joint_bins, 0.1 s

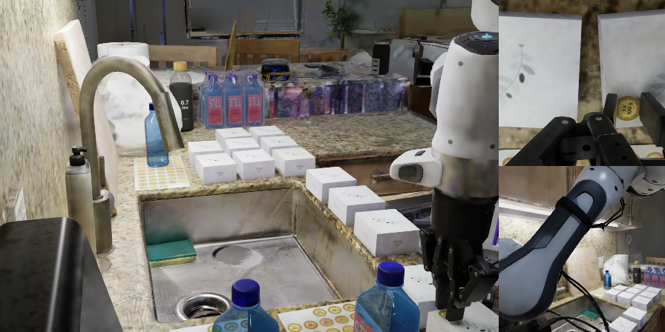R joints 22 6 18 -137 -3 143 54, 386 322 60, 0 0 -100, 18 98 0, 18. Camera 875 772 459, -39 -87 -32, -91 41 0

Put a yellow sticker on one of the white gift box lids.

128 127 128 128 128 127 126 120
